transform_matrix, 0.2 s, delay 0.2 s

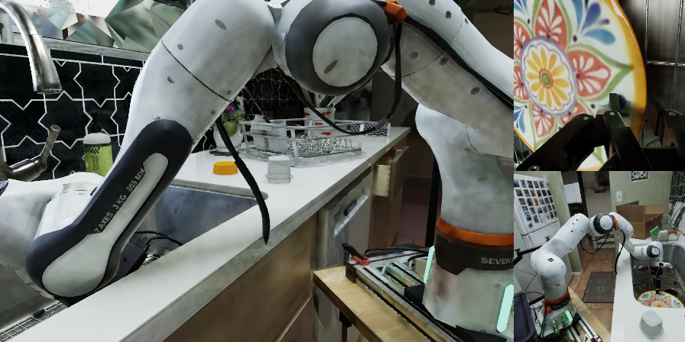R 222 575 45, 34 -42 -84, -54 65 -54, 30. Camera -414 515 459, 93 -30 -20, -30 -95 0
matrix: -0.770 -0.538 0.342 0.222 -0.638 0.645 -0.421 0.575 0.006 -0.543 -0.840 0.045; gripper: 0.030

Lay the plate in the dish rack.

matrix: -0.770 -0.535 0.348 0.222 -0.638 0.641 -0.427 0.575 0.006 -0.551 -0.835 0.046; gripper: 0.000
